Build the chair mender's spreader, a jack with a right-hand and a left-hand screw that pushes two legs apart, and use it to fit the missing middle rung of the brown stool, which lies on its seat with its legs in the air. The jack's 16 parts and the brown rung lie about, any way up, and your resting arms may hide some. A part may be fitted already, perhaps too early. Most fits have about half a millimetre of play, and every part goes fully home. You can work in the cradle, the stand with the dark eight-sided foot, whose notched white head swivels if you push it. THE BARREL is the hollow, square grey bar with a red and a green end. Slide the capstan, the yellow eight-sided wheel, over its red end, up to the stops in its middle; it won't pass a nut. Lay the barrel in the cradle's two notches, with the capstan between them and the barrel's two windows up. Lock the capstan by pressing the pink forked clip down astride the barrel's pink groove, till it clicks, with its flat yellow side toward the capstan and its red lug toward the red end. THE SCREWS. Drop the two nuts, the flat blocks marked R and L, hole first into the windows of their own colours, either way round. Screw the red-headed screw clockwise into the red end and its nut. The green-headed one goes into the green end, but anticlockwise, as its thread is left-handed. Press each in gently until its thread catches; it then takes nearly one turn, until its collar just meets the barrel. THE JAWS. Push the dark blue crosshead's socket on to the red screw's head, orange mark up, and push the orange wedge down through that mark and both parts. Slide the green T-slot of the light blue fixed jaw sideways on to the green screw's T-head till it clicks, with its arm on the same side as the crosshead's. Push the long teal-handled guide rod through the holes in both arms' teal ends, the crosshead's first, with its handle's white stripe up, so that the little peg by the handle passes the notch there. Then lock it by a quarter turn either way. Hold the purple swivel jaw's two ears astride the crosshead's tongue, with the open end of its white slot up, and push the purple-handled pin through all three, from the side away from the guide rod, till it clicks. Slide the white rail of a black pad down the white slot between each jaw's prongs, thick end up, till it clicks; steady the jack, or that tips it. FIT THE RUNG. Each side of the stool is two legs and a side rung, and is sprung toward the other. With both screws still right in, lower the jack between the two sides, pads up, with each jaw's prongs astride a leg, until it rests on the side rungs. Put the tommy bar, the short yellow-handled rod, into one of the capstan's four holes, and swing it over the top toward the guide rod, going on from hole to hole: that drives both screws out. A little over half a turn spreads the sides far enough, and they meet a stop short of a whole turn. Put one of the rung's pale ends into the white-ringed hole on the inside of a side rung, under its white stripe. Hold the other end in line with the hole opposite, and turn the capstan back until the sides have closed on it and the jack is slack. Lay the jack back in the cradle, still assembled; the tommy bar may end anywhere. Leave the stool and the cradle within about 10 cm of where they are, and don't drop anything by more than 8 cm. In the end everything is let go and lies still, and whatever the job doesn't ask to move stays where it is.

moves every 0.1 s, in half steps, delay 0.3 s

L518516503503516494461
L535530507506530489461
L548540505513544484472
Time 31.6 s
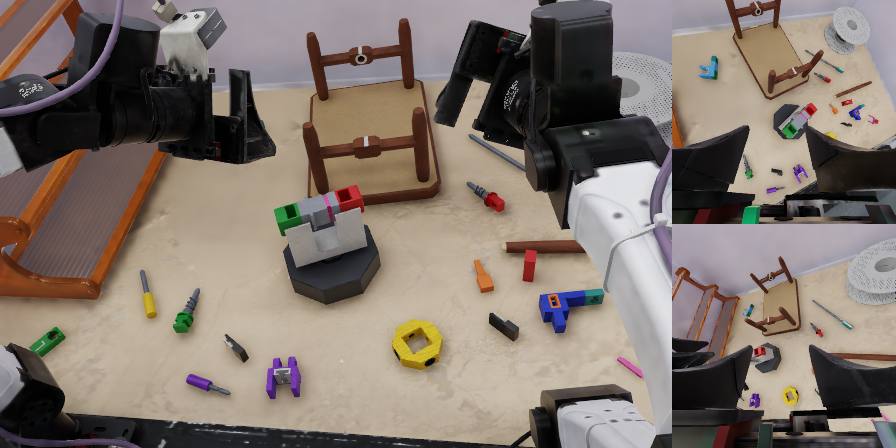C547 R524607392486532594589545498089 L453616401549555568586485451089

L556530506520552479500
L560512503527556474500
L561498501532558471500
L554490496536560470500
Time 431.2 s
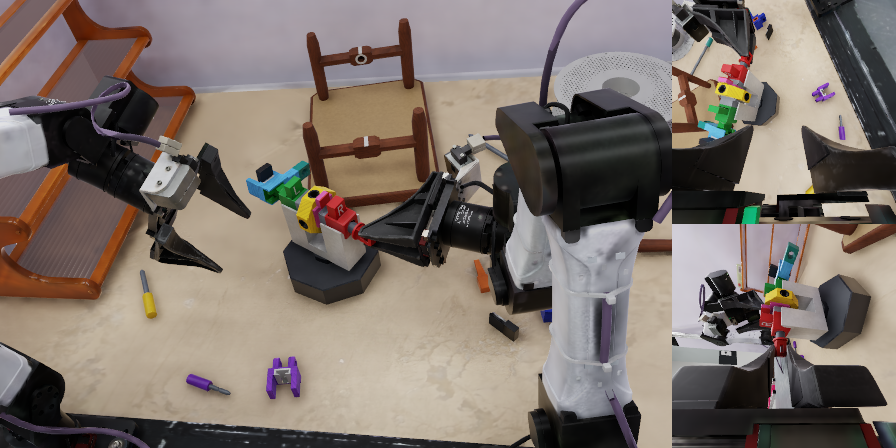C547 R487645384410504544512598516018 L447638379580555476458523412077

hold
hold
hold
hold
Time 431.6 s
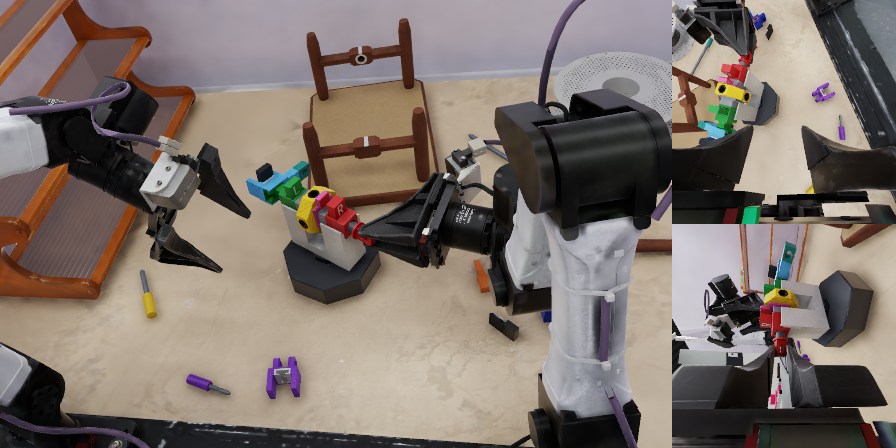C547 R486645384411504544510599512018 L447638379580555476458523412077

hold
hold
hold
R500500500500500500529
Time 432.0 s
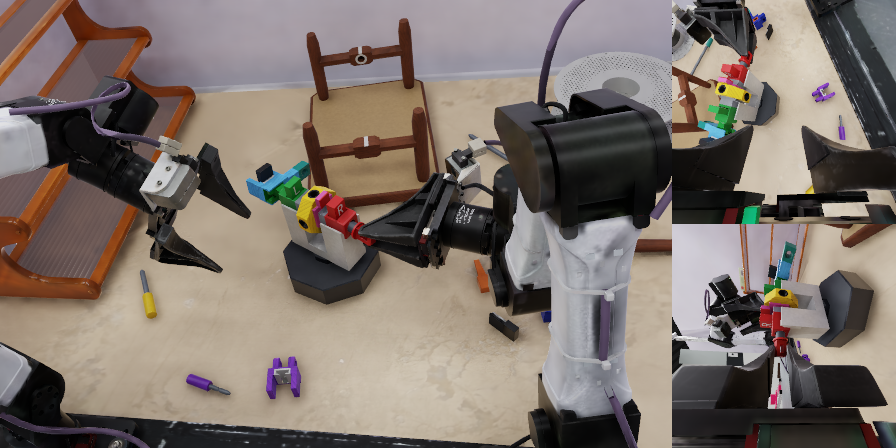C547 R486645384410504544510599512018 L447638379580555476458523412077

R500500500500500500529
R500500500500500500526
hold
hold
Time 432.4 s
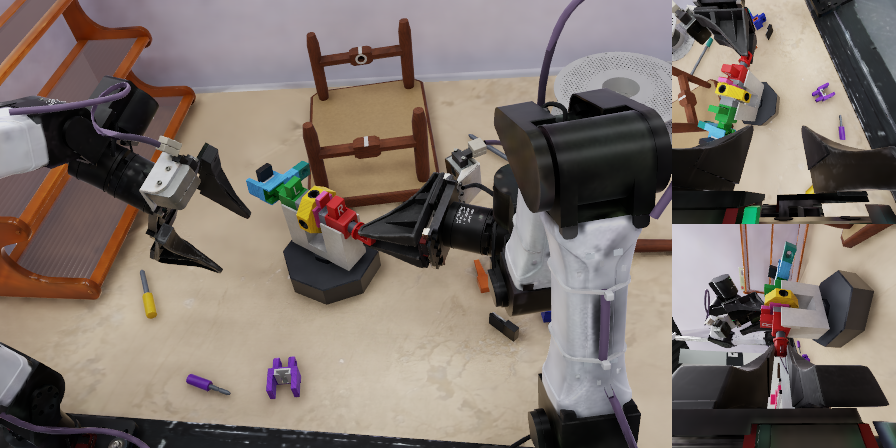C547 R486645384410503544510599512031 L447638379580555476458523412077

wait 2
R500502498517500483500
R500500498537500466500
R500496498557500454500
R500492498569500446500
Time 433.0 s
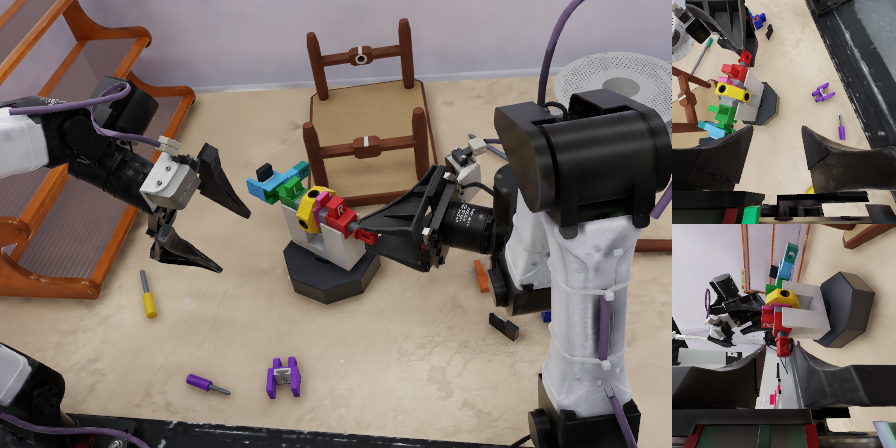C547 R486645384410503544510599513046 L447638379580555476458523412077

R498508500570500442500
R500522500566502439500
R502526502568504437500
R504520503570504438500
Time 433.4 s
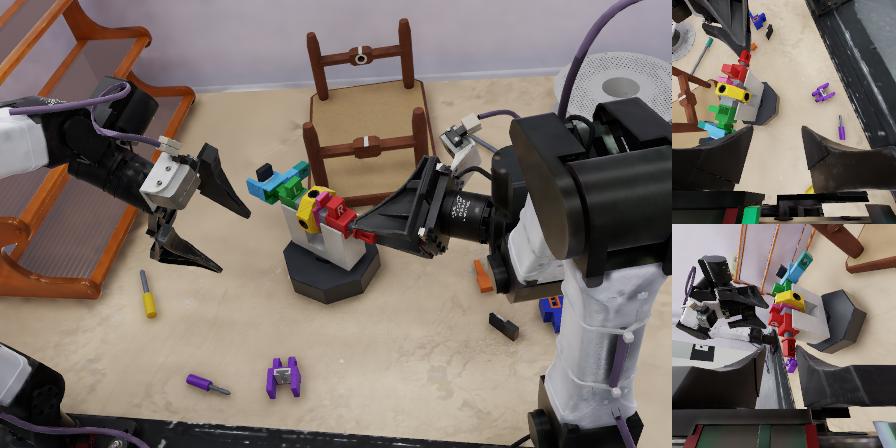C547 R486641383411507546527588538046 L447638379580555476458523412077

R506518503573504436500
R508520501573506436500
R510522500573506436500
R512522502571506436500
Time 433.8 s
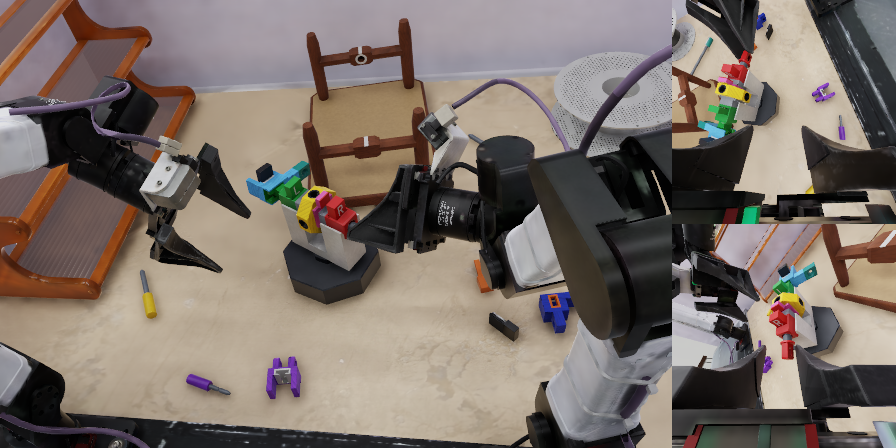C547 R485642383414514549547561564046 L447638379580555476458523412077

R513518504573506436500
R513512506575506436500
R515510507555506453500
R517508509536508468500
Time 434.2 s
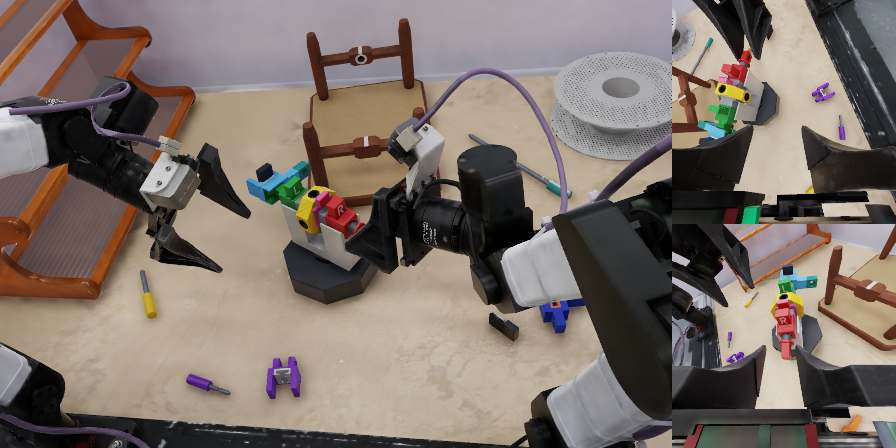C547 R484643382419519555558521579046 L447638379580555476458523412077

R516502511519508483500
R511500506510504490500
R506498501507502493500
R504498499505502495500
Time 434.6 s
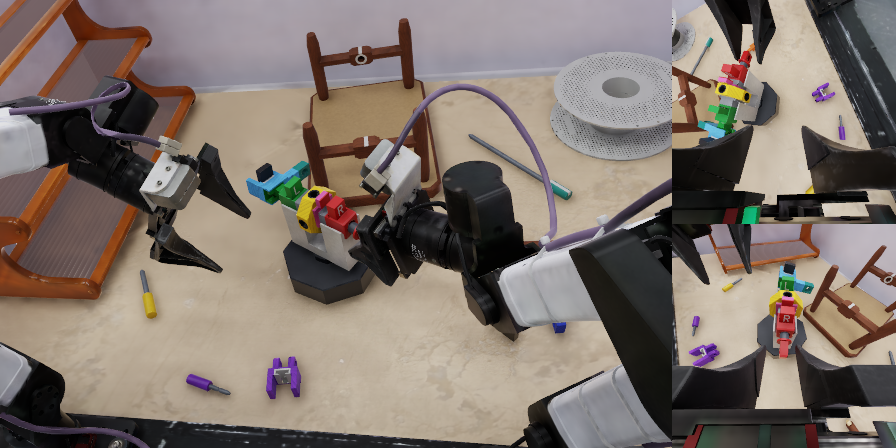C547 R485644382423521561560489579046 L447638379580555476458523412077

hold
hold
R500504498
R500506498
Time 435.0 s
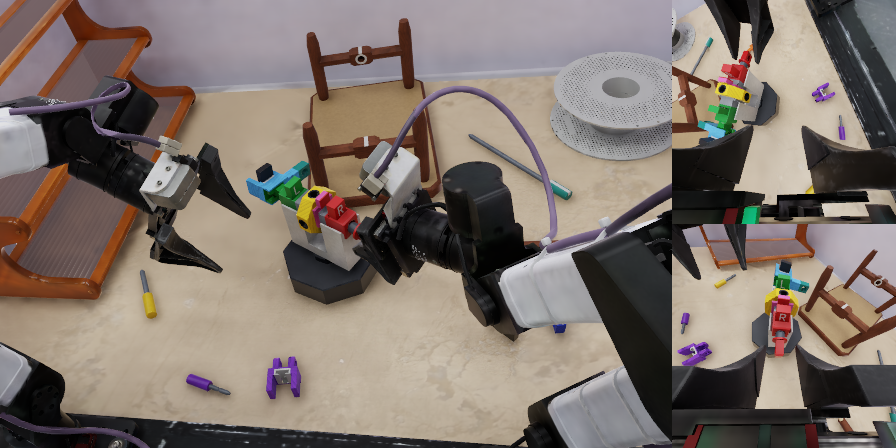C547 R486644383425521563561484578046 L447638379580555476458523412077

R498504498
hold
hold
hold
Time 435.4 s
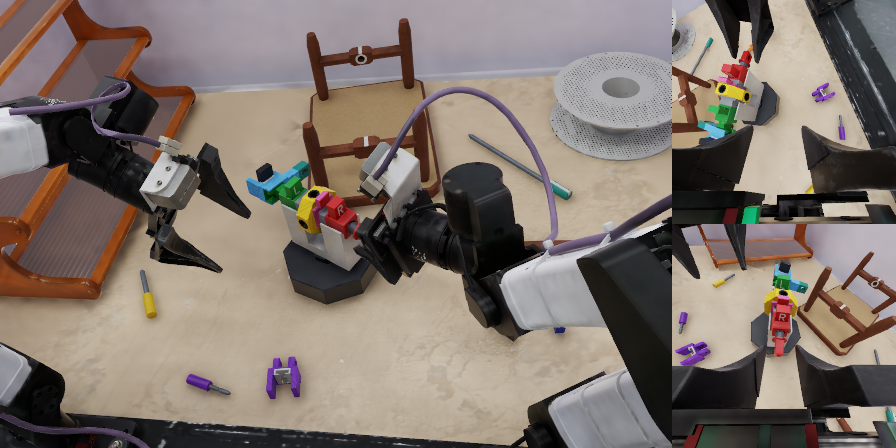C547 R486644383426521563561483577046 L447638379580555476458523412077

hold
R500500500500500502460
R500500500500500502460
R500500500500500502467
R500500502500498502489
R500500502500498502490
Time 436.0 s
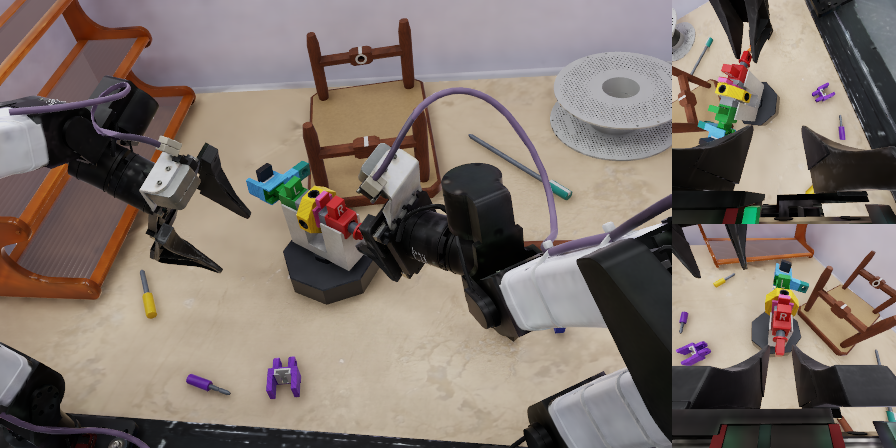C547 R486644383425521563561483577023 L447638379580555476458523412077

R500500502500500502490
R500500502486500512490
R504500503474500522490
R504500501462498530490
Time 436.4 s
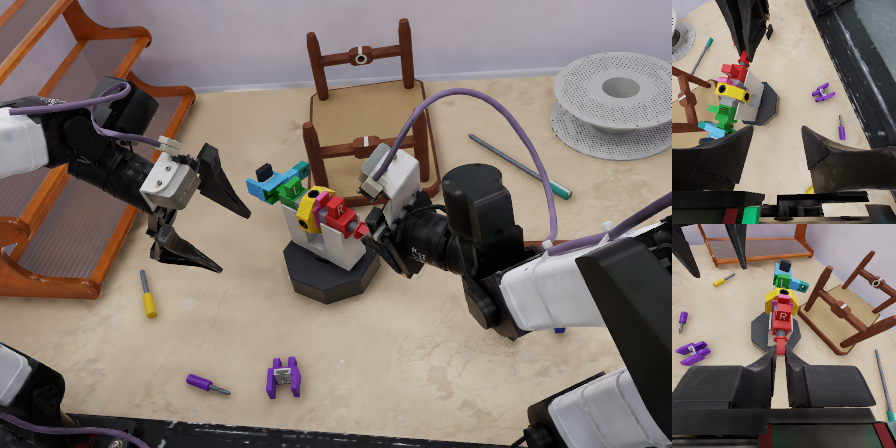C547 R486644383426521563561483577012 L447638379580555476458523412077

R502498500455498534490
R500498502451498536490
R498498502450500538490
R498500502448500537490
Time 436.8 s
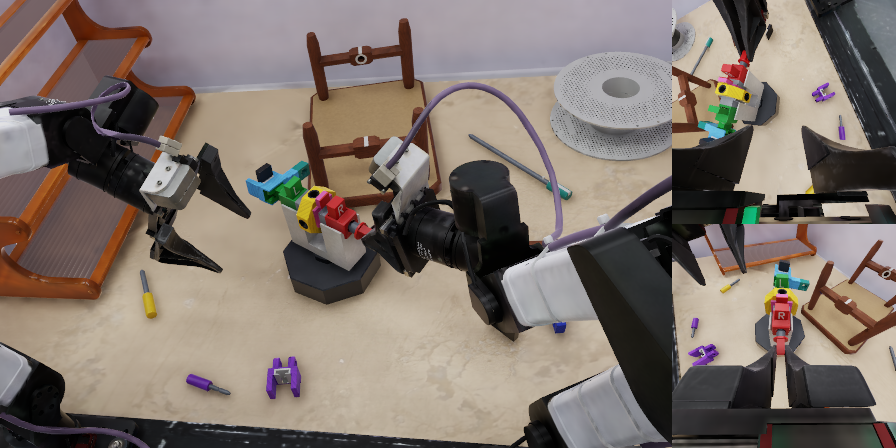C547 R487645383423520561562496579012 L447638379580555476458523412077

R498498502448500537490
R497498504448500537490
R497498504448500537490
R495498505448500537490
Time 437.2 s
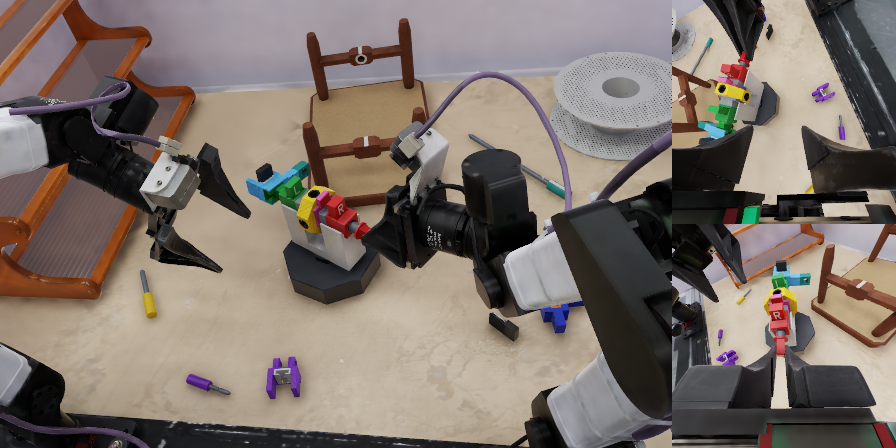C547 R487645383420519557560524576012 L447638379580555476458523412077

R495498503448500537490
R495498503448500537490
R498498502446500537490
R500500502446500537490
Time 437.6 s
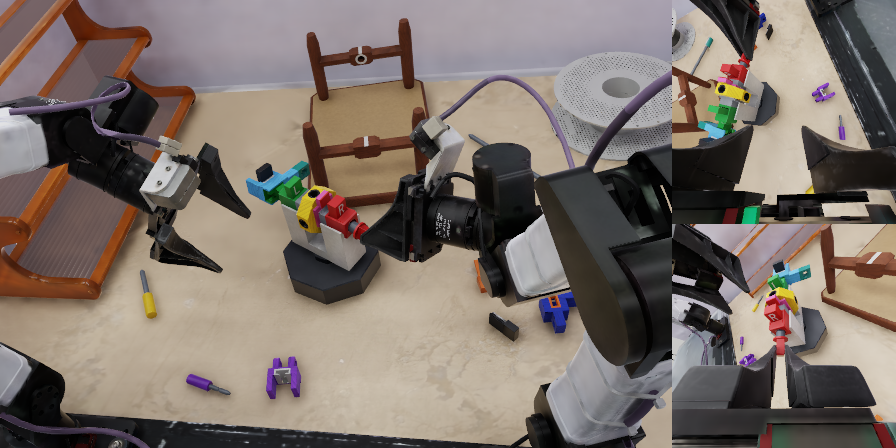C547 R487645383417517552553550568012 L447638379580555476458523412077

R500500502444500537490
R498500502442500538490
R496502501440498540490
R496502499437498541490
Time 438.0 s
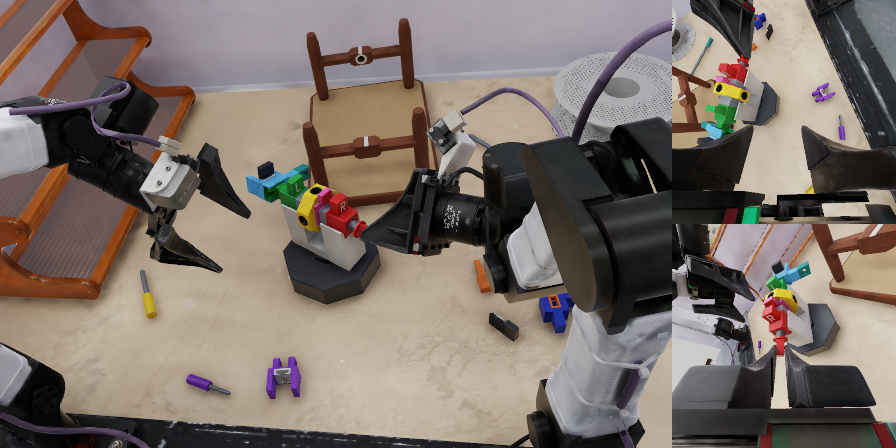C547 R487644384414513549543571556012 L447638379580555476458523412077

R496502499433498543490
R498502500431500542490
R498502500431500542490
R498502500443498532490
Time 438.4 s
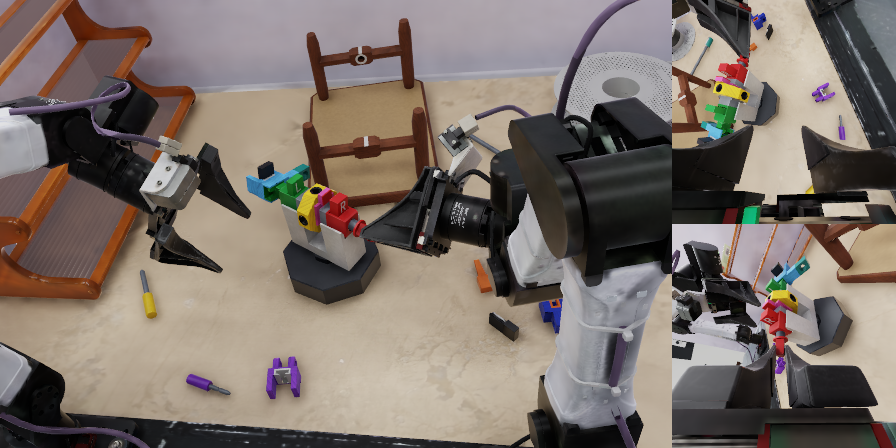C547 R487644384412507547530586542013 L447638379580555476458523412077

R496500499460496521490
R494500501478496510490
R491500502487496504490
R500500500500500500490
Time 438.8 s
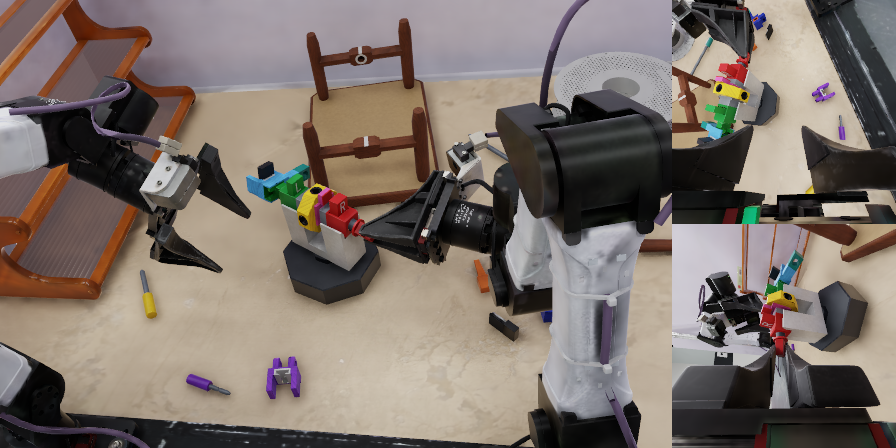C547 R487645385412503547514597519014 L447638379580555476458523412077

R500500500500500500490
hold
hold
hold
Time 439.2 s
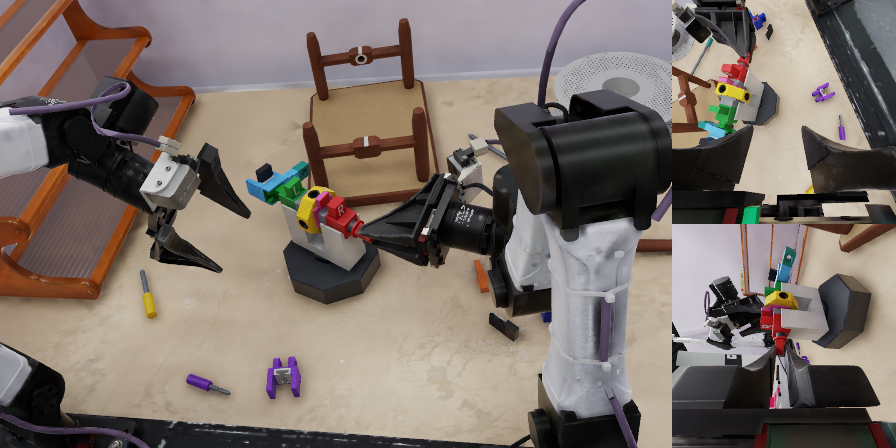C547 R487645384412504546511599512014 L447638379580555476458523412077

hold
hold
hold
R500500500500500500533
R500500500500500500533
R500500500500500500530
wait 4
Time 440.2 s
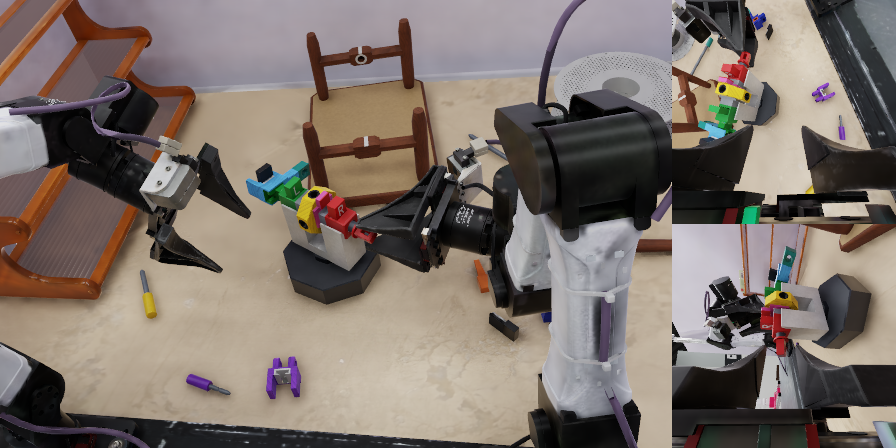C547 R487645384412504546511599512046 L447638379580555476458523412077

R498498500519498483500
R498498498539496466500
R498496498558496452500
R498492500571496446500
R498504502572498442500
R501518506568502439500
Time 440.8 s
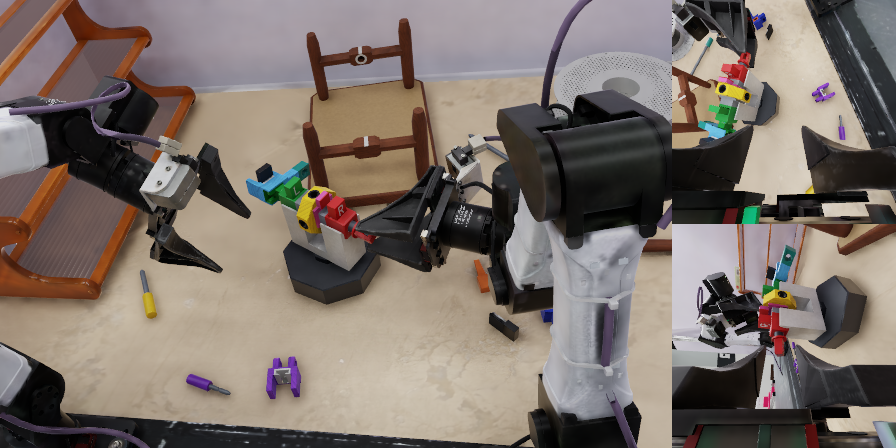C547 R487645384411506546517596520046 L447638379580555476458523412077

R502520509568504437500
R506516509573506436500
R508514510573506436500
R509516508573506436500
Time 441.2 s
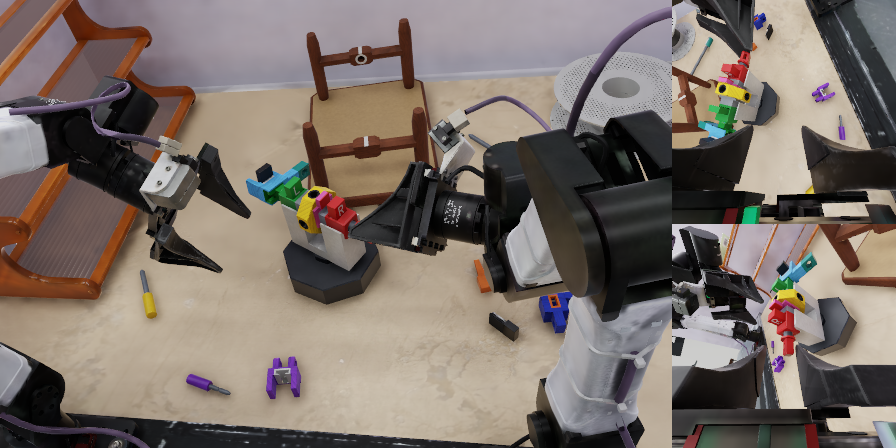C547 R485642382412511546538576552046 L447638379580555476458523412077

R511520506571506436500
R513520506571508436500
R515518509573508436500
R516512511575508436500
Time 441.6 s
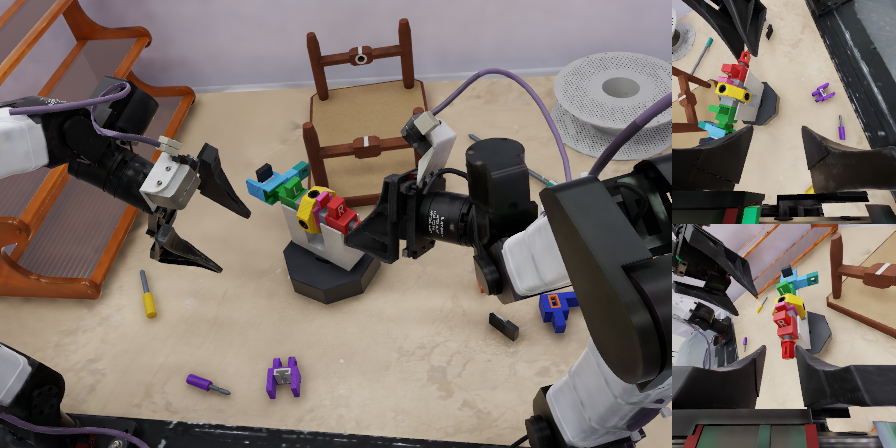C547 R484642382416516552554541574046 L447638379580555476458523412077

R518508513555508453500
R518502515536508468500
R518498515519508483500
R512496510512506490500
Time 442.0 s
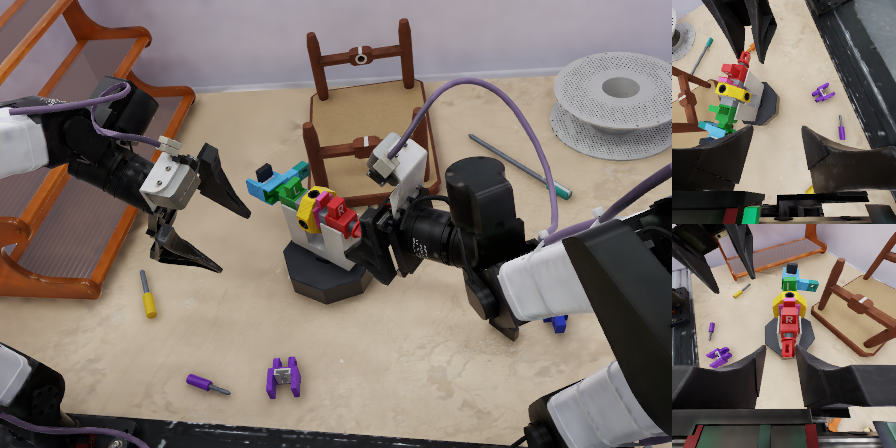C547 R484644381421520558559499581046 L447638379580555476458523412077

R507496505507504493500
R506496503505502495500
R504496501
hold
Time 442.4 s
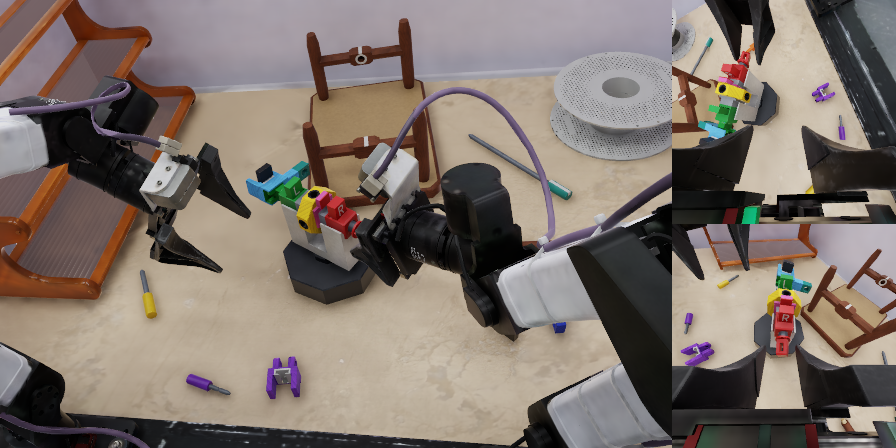C547 R485645383424521562560486579046 L447638379580555476458523412077

hold
hold
hold
R498500502500500502460
